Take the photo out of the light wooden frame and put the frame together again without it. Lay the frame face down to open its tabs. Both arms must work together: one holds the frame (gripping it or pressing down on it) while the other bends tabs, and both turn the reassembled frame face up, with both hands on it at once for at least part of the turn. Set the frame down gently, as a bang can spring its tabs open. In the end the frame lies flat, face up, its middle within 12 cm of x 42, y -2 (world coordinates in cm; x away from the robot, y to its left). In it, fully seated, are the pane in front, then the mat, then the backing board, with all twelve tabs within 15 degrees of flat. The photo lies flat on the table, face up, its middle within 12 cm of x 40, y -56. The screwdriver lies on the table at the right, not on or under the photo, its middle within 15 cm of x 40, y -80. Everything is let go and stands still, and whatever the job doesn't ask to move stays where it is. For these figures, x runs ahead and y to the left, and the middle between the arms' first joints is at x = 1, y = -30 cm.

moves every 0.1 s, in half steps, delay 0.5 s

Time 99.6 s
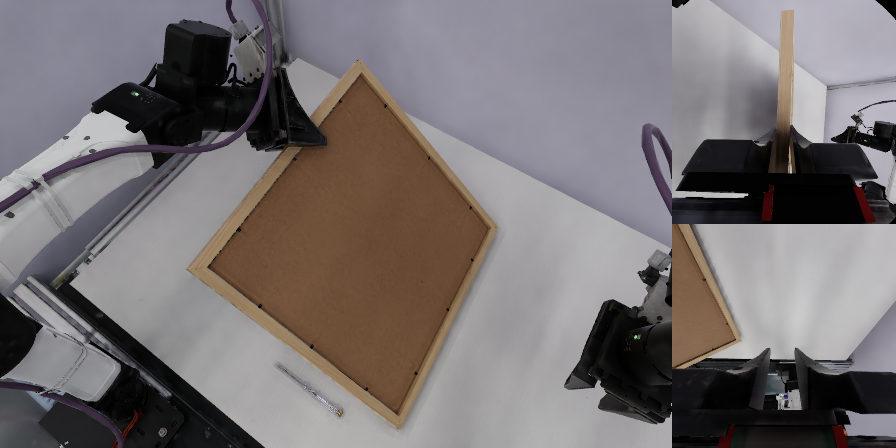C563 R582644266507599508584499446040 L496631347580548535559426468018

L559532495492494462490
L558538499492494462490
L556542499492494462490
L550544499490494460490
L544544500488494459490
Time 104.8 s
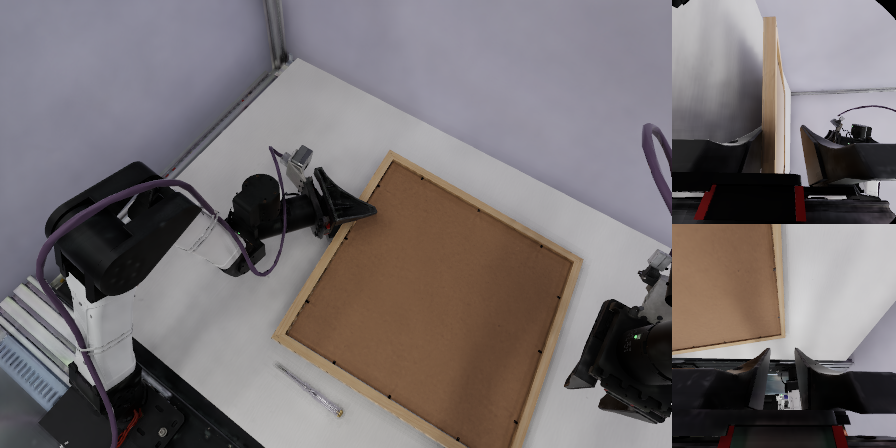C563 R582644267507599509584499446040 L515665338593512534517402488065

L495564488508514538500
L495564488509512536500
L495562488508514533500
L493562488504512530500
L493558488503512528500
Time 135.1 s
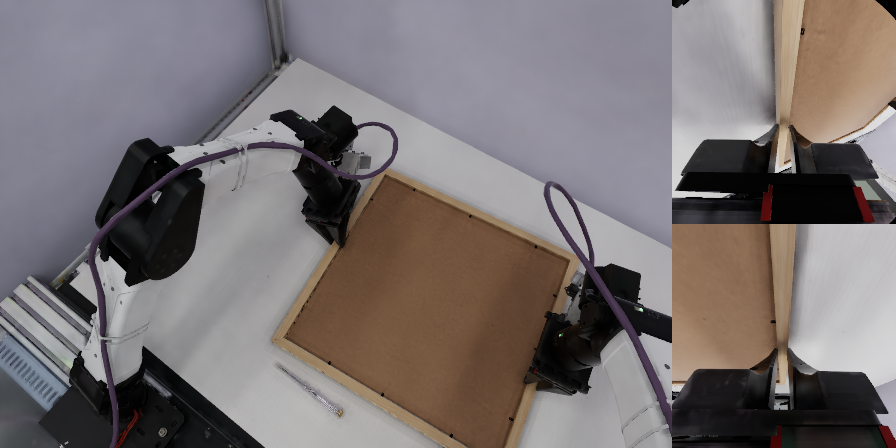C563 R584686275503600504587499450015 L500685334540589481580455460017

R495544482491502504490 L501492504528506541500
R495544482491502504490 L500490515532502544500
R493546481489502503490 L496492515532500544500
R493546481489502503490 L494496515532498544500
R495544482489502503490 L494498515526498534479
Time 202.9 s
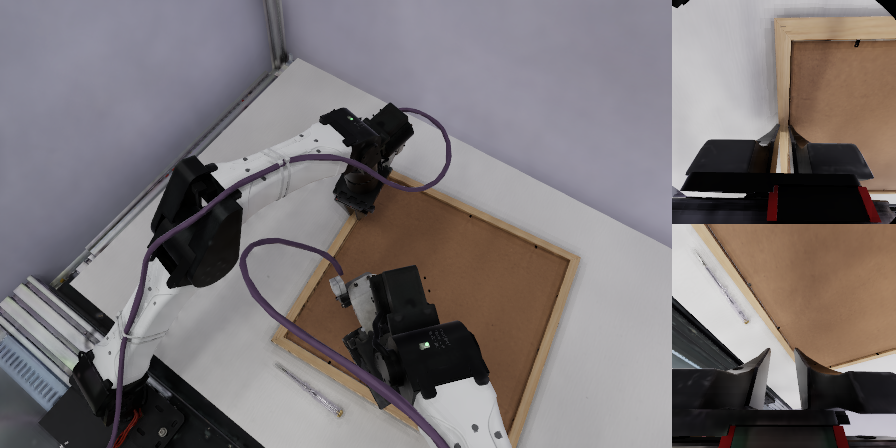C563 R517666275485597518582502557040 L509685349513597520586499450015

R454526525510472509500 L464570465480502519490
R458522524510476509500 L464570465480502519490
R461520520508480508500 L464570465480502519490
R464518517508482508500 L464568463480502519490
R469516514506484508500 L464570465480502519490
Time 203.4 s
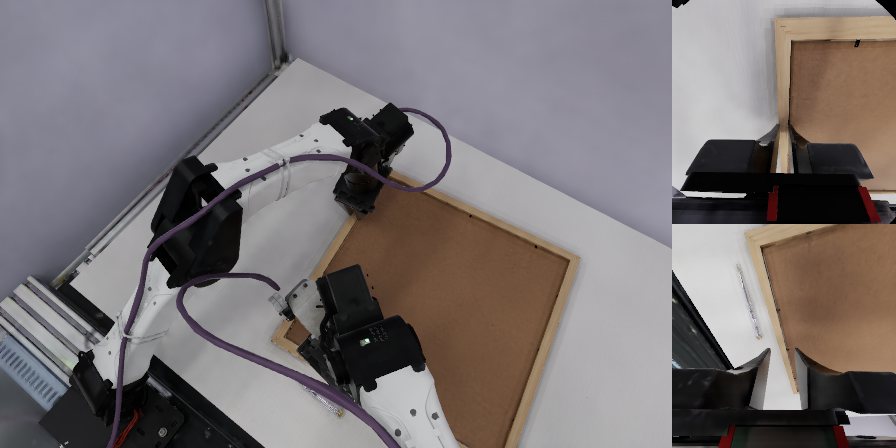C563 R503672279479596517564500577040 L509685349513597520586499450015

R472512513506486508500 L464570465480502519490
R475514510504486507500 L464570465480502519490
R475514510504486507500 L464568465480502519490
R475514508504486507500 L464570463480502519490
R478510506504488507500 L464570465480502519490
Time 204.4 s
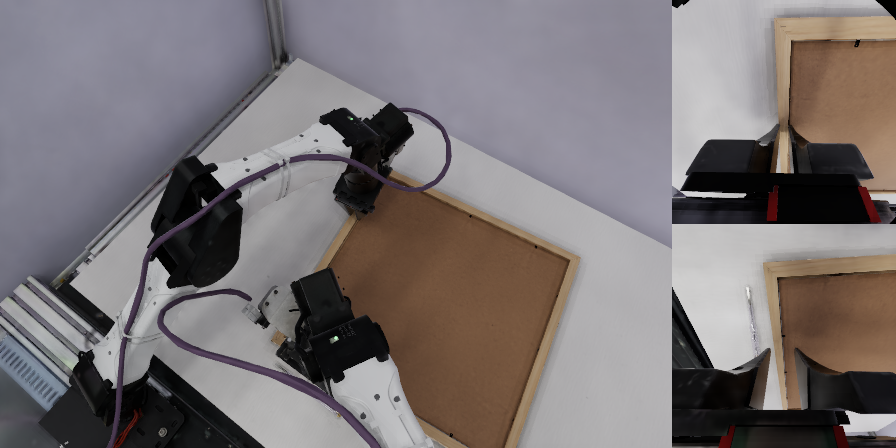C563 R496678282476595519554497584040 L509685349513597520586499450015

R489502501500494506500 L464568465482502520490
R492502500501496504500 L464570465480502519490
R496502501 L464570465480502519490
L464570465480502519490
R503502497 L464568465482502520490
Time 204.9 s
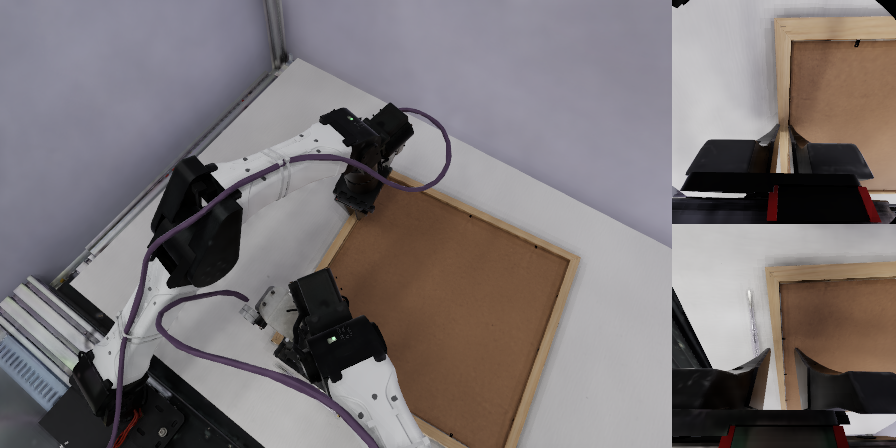C563 R495678282474595518553498585040 L509685349513597520586499450015

R503502497 L464568465482502520490
R503504497 L464568465480502519490
R503502497 L464568465480502519490
R503504497 L464570465480502519490
R503504497 L464568465482502520490
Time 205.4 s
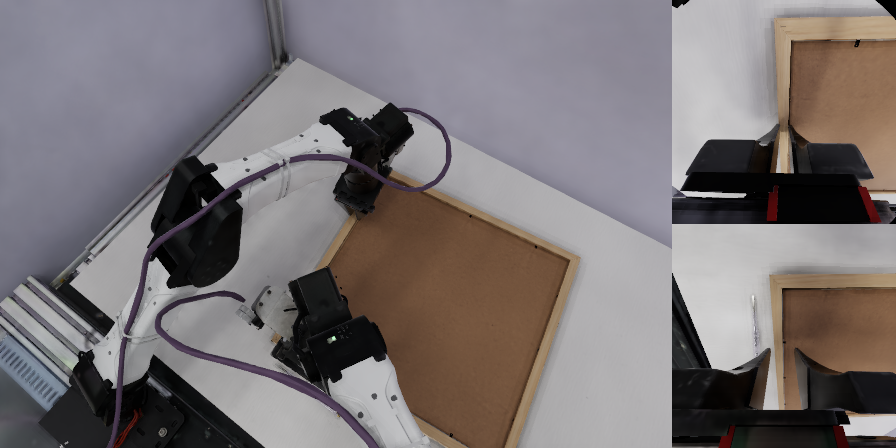C563 R494678283472594519551498586040 L509685349513597520586499450015

R503502497 L464570465480502519490
R503502497 L464570465480502519490
R503502497 L464568465480502519490
R503502497 L464568465482502520490
L464570465482502520490
L464568465480502519490
L464568465480502519490
L464568465480502519490
R498506499501498498500 L464570463480502519490
R494516500499496498500 L464570465480502519490
R494524500 L464568465480502519490
R496528501497498497500 L464568465482502520490
R497522503 L464568465480502519490
R497518503 L464568465480502519490
R496516505 L464570465480502519490
R496516505501498498500 L464570465480502519490
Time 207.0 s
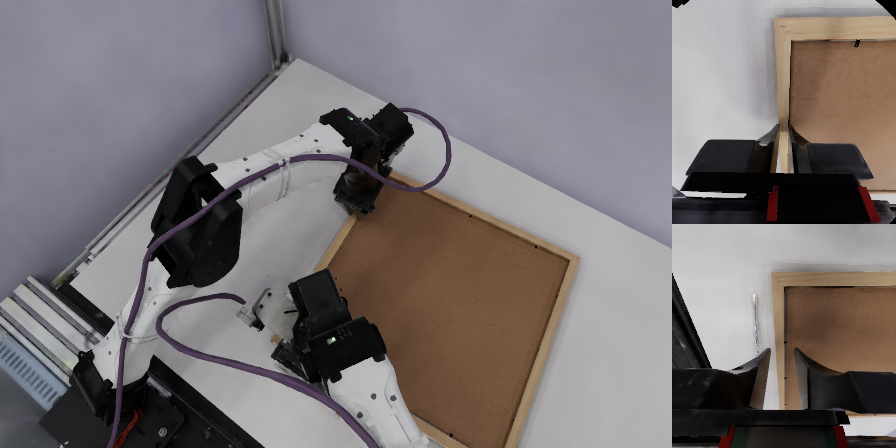C563 R494679282473595517551499586040 L509685349513597520586499450015

R499518504 L464568465482502520490
R499518504 L464568463480502519490
R496514505 L464568465480502519490
R496512505 L464568465480502519490
R498512506 L464568465482502520490
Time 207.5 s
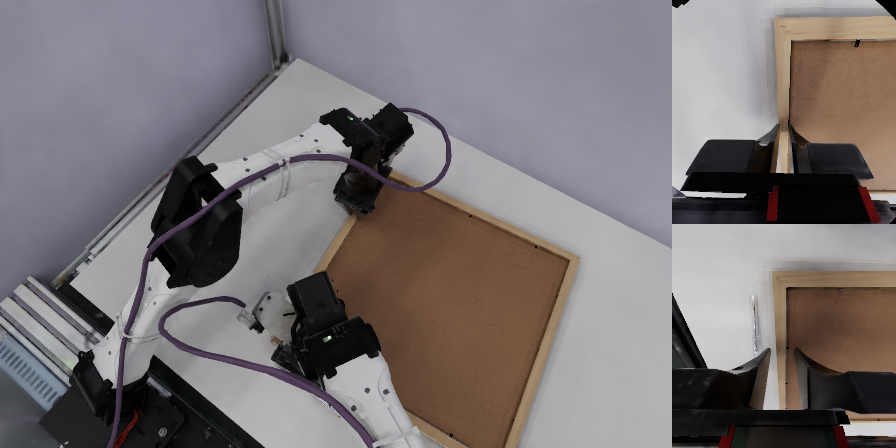C563 R494683282473595516551500586040 L509685349513597520586499450015

R499512504 L464568465480502519490
R499512504 L464570465480502519490
R499512504 L464570465480502519490
R499512504 L464570465480502519490
R499512504 L464568465480502519490
R499512504 L464568465480502519490
R499512504 L464570465482502520490
R499510502 L464568465480502519490
R499510504498498499480 L464570465480502519490
R499510502498498499480 L464570463480502519490
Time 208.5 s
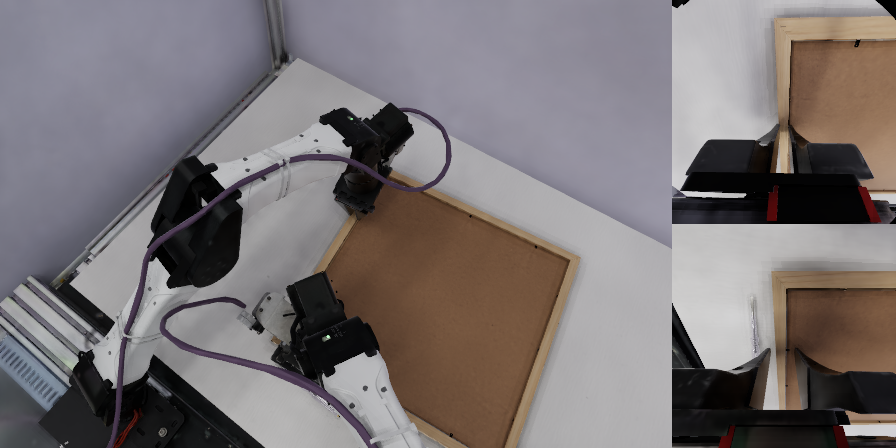C563 R494684282474595515550500586040 L509685349513597520586499450015

R498510499498500501485 L464568465482502520490
R500510500 L464570465480502519490
R500510500 L464570465480502519490
R500510500 L464570465480502519490
R500510500 L464568465480502519490
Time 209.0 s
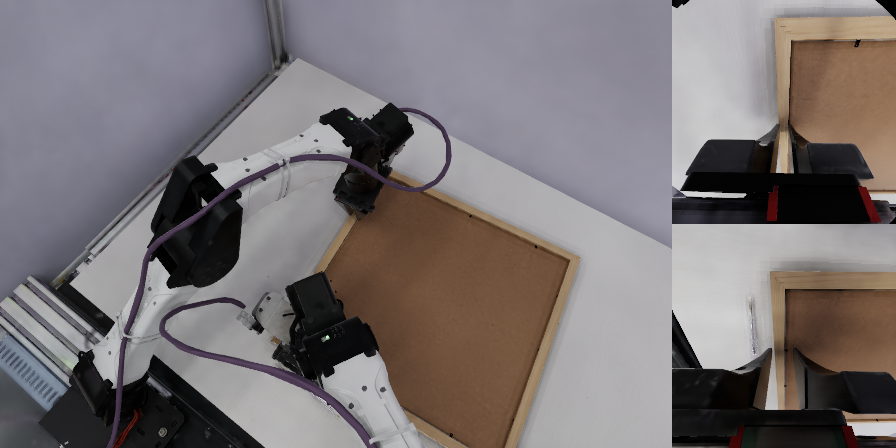C563 R494684282474595516549498587024 L509685349513597520586499450015

R500510500496502501478 L464568465480502519490
R500510500496502501478 L464568463480502519490
R502510501496502501479 L464568465480502519490
R502510501496502501479 L464568463480502519490
R502510501496502501479 L464570465480502519490
R502510501 L464570465480502519490
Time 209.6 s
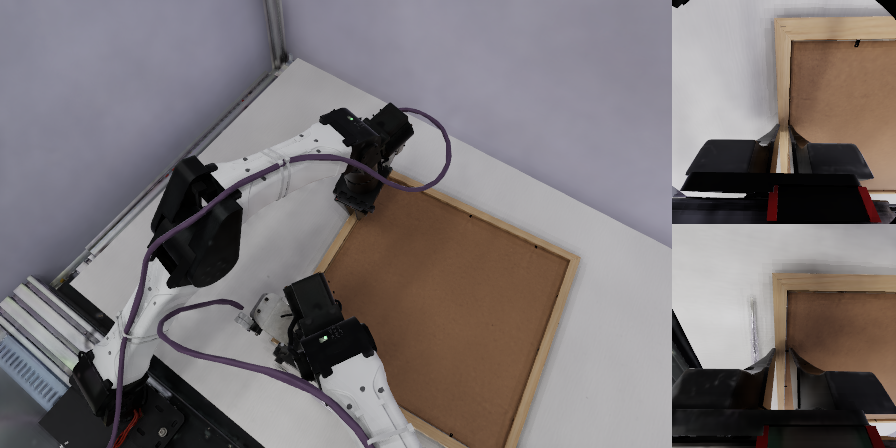C563 R493684282474595516549499587021 L509685349513597520586499450015

R502510501 L464568465480502519490
R500510500510502492490 L464568465480502519490
R500508500525502486490 L464568465480502519490
R501506498539502478490 L464568465480502519490
R500504500545502473490 L464568463480502519490
R502500501545502473490 L464568465480502519490
R502496501542504474490 L464568465480502519490
R502496501539504478490 L464568465480502519490
R503496503534504480490 L464568465480502519490
R503496503524504490490 L464570463480502519490
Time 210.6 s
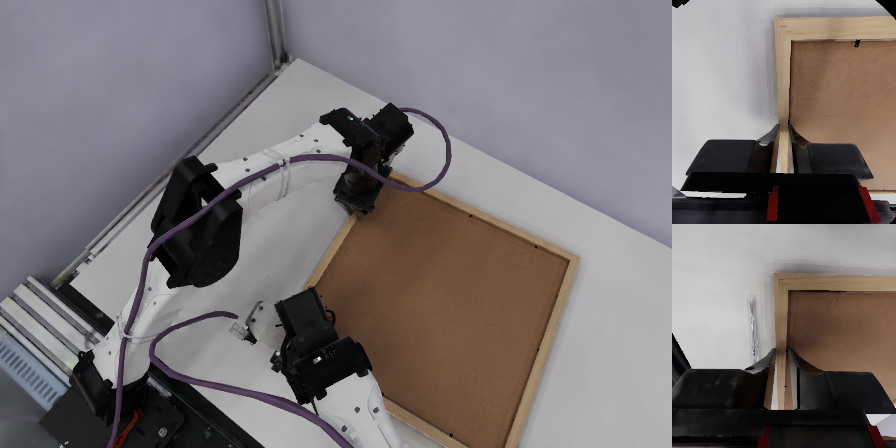C563 R493684282482593530548481586022 L509685349513597520586499450015

R505498504514504495490 L464568463480502519490
R505498505501502504514 L464568465480502519490
R505496505492502508512 L464568465480502519490
R503498505477502516513 L464568463480502519490
R505494505466504524500 L464568465480502519490
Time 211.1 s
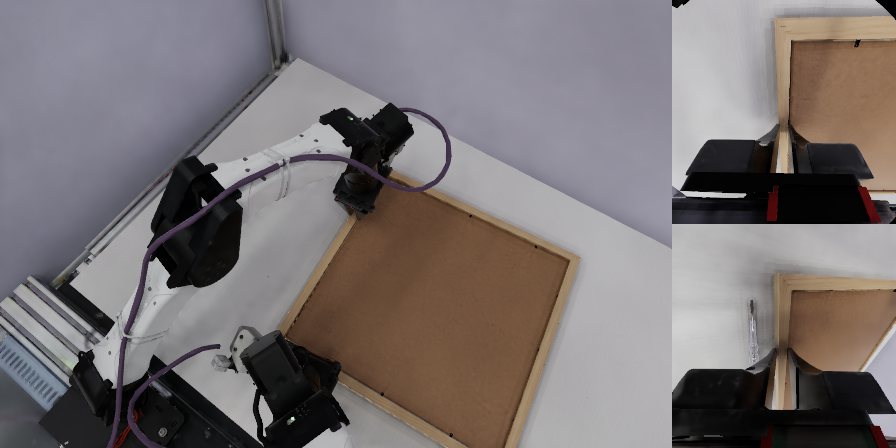C563 R493683281496585552542454578019 L509685349513597520586499450015

R507494506455504529500 L464568465480502519490
R506496500450504530500 L464570465480502519490
R505498491448502529500 L464568463480502519490
R504502486448502529500 L464568463480502519490
R504504485459502522478 L464568465480502519490
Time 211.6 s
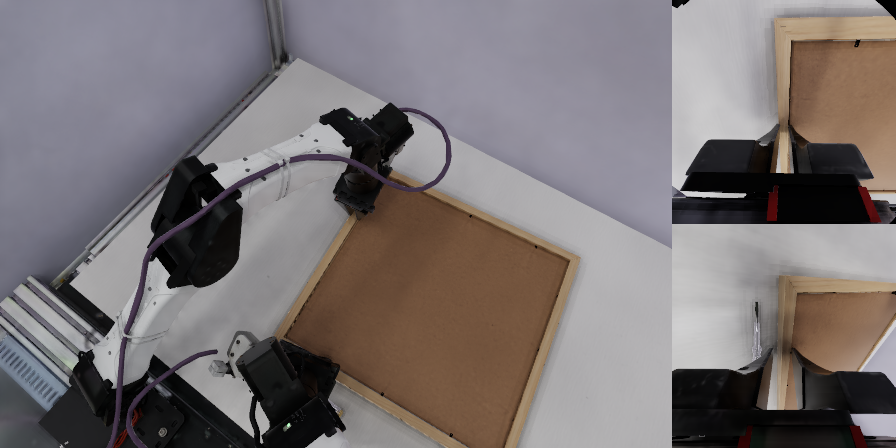C563 R492684282491588546544462582031 L509685349513597520586499450015

R505506483469502516478 L464570465480502519490
R507508483479502509471 L464568463480502519490
R516510496489506501484 L464570463480502519490
R514508494502504494485 L464568463480502519490
R514506494514504487485 L464568465480500519490
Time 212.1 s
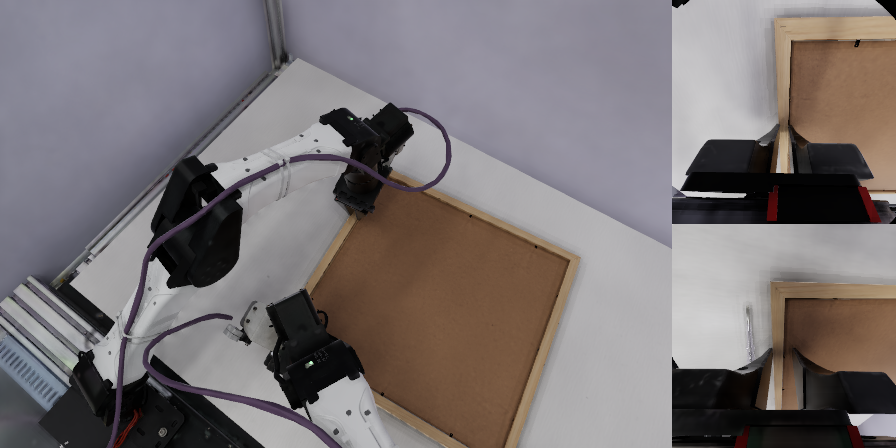C563 R492684284478594525548488587029 L509685349513597520586499450015

R514504494524506482490 L464568463480502519490
R518502495534506474490 L464570463480502519490
R518502497530506473490 L464568465480502519490
R518500495525504476490 L464568463480502519490
R518500495511504484514 L464570463480502519490
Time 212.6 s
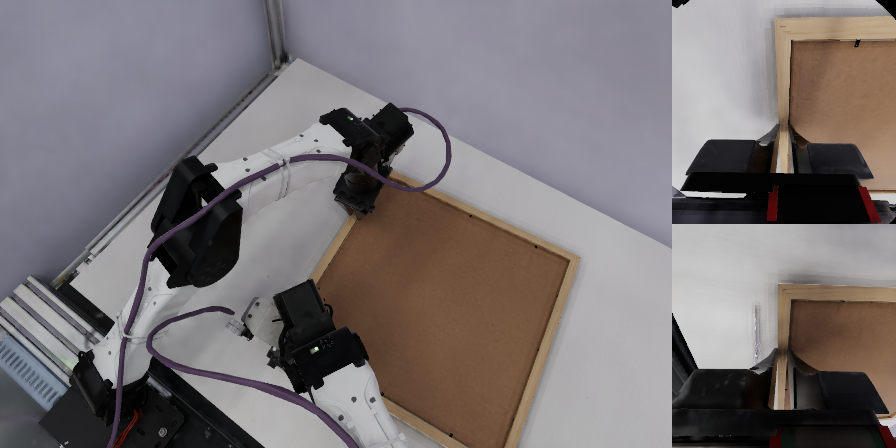C563 R491684282475594524548491587016 L509685349513597520586499450015

R518498497502504492500 L464568463480502519490
R518496497492502498510 L464570463480502519490
R517490498489504501500 L464568463480502519490
R515482500479504507510 L464568465480502519490
R513474497467504514512 L464568463480502519490
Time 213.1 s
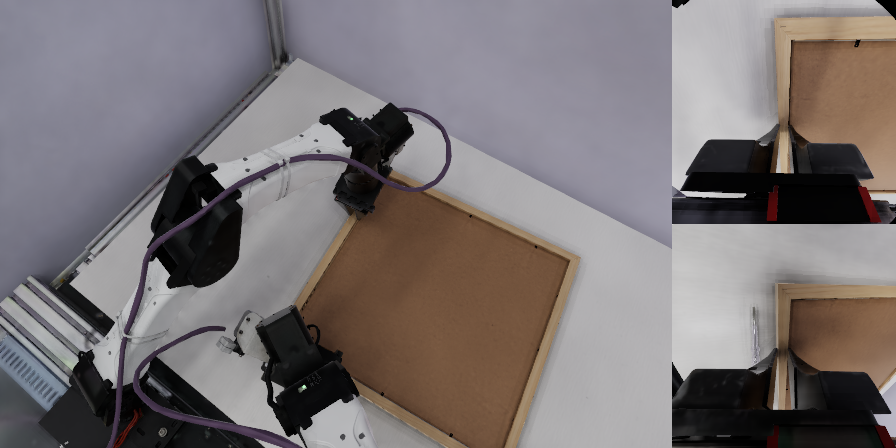C563 R491684282484591539547472584017 L509685349513597520586499450015

R518466497457504519509 L464568463480502519490
R519458491454504525500 L464568463480502519490
R522446481464500519500 L464568463480502519490
R521434475475498514500 L464568463480502519490
R515442475485498508500 L464570465480502519490
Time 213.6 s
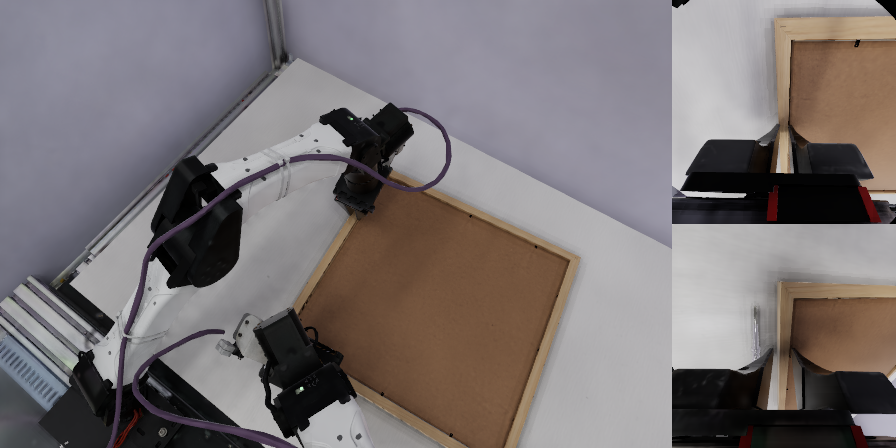C563 R491685282483593533547477586039 L509685349513597520586499450015

R509448484492498506500 L464570465480502519490
R504450493496500507500 L464568463480502519490
R504450501500502506500 L464568463480502519490
R503450505502502507500 L464568463480502519490
R503454503502502507500 L464568463480502519490
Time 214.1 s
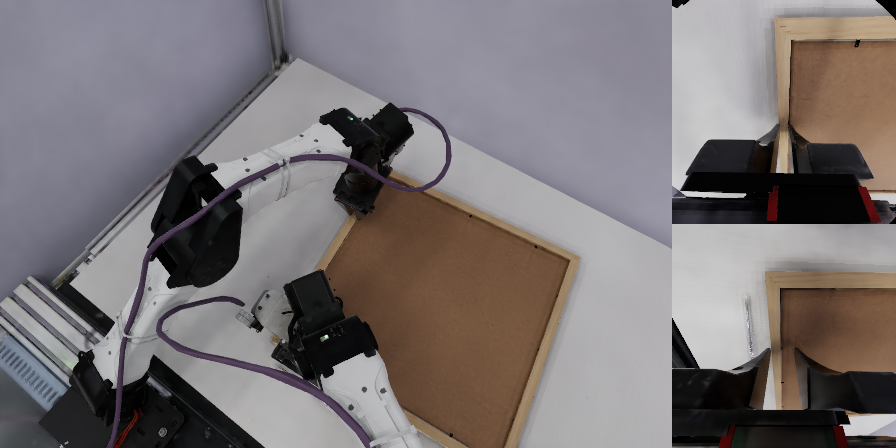C563 R495682282477596515549498587040 L509685349513597520586499450015

R503456505502502507500 L464570463480502519490
R503464503503502505500 L464568465480502519490
R499470502 L464568463480502519490
R498480501 L464568463480502519490
R498490499 L464568463480502519490
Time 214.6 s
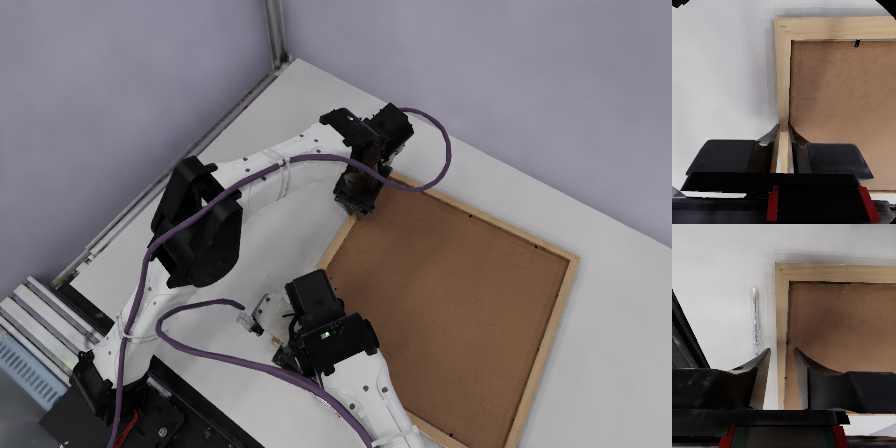C563 R495680281476596513549501587040 L509685349513597520586499450015

L464570465480502519490
R498506499 L464570463480502519490
R498506499 L464570463480502519490
R498506499 L464568465480502519490
R500506500 L464570465480502519490
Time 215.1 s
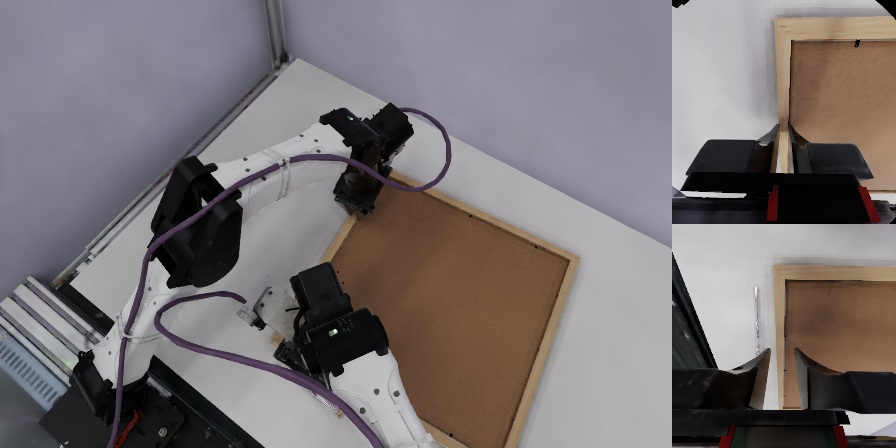C563 R496675281474595515549500587040 L509685349513597520586499450015

R500506500 L464568463480502519490
R500506500 L464568463480502519490
R500504500 L464568463480502519490
R501504502 L464570463480502519490
R502504501 L464570463480502519490
R499504502 L464570463480502519490
R500504500 L464570465480502519490
R500504500 L464570463480502519490
R501504502 L464568463480502519490
R493520504 L464570463480502519490
R488532507 L464568465480502519490
R484542506498500499500 L464568463480502519490
R487548503495502496500 L464568465480502519490
R488546497493502496500 L464568463480502519490
R492538492493502496500 L464568463480502519490
R494534492493502496500 L464568463480502519490
R496538493493502496500 L464570463480502519490
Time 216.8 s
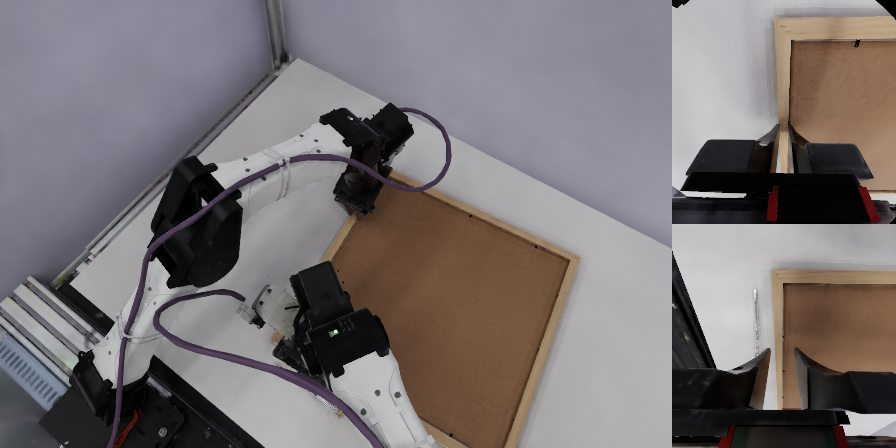C563 R495676283473595517549499587040 L509685349513597520586499450015

R498538493491502495500 L464570463480502519490
R498542491491500495500 L464568463480502519490
R498542491491500495500 L464568463480502519490
R498538493493500496500 L464568465480502519490
R498538493493500496500 L464568463480502519490
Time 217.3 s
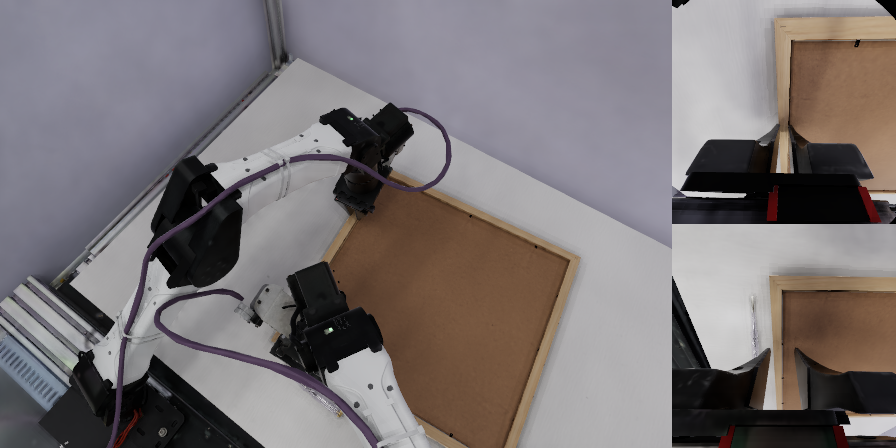C563 R494678284473595516550499587040 L509685349513597520586499450015

R498538493493500496500 L464568463480502519490
R498538491491500495500 L464570463480502519490
R498536491493500496500 L464568463480502519490
R498530491493500496500 L464568465480502519490
R498526491495500496500 L464568463480502519490
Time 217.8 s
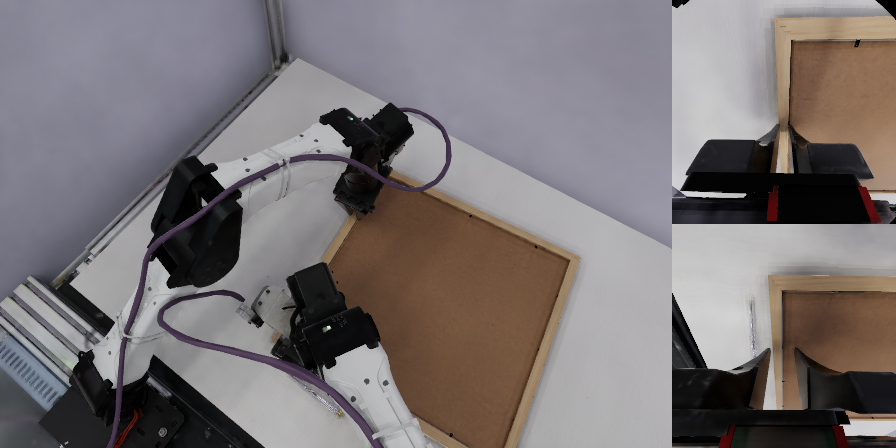C563 R494682284474595515550500587040 L509685349513597520586499450015

R498524491495500496500 L464570463480502519490
R498524491495500496500 L464568463480502519490
R498524491495500496500 L464568463480502519490
R500518492495500496500 L464568463480502519490
R500518492495500496500 L464570463480502519490
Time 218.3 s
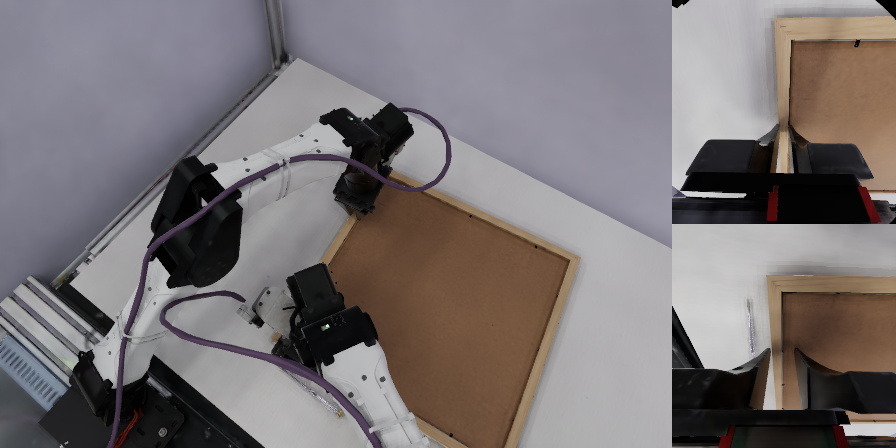C563 R494683284474596514550501587040 L509685349513597520586499450015

R500518492494500498500 L464570463480502519490
R500516492 L464570465480502519490
R500516492494502498500 L464568463480502519490
R500516492494502498500 L464568463480502519490
R500516492494500498480 L464568463480502519490
R500516492494500498480 L464570463480502519490
